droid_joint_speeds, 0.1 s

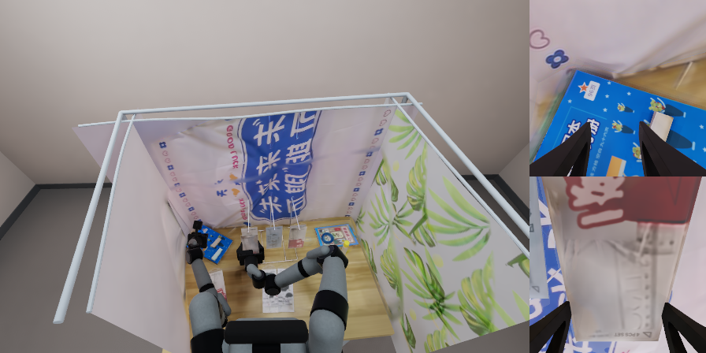R joints -67 12 -114 -99 -112 41 -84, 435 72 256, 97 7 -23, -7 100 1, 74. L joints 0 -1 28 -96 -30 35 -49, 576 341 106, 76 -15 -64, -19 -98 0, 38. Camera -117 -12 1316, 68 0 -74, -2 -100 -3

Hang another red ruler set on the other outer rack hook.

[0.04, -0.02, 0.03, 0.08, 0.03, -0.01, 0.05, 0.23, 0.00, 0.00, 0.00, 0.00, 0.00, 0.00, 0.00, 0.57]
